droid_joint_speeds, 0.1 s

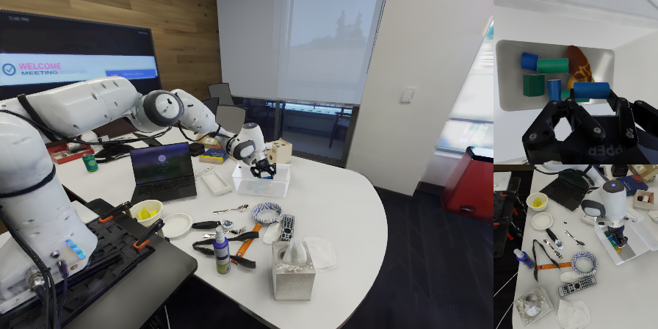R joints -3 78 -20 -59 29 153 128, 794 -225 84, 32 -12 -94, 35 -91 24, 59. Camera -55 -627 654, 75 47 -46, 52 -85 -2

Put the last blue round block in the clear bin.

[-0.01, 0.12, -0.02, 0.12, 0.00, 0.00, 0.05, 0.78]
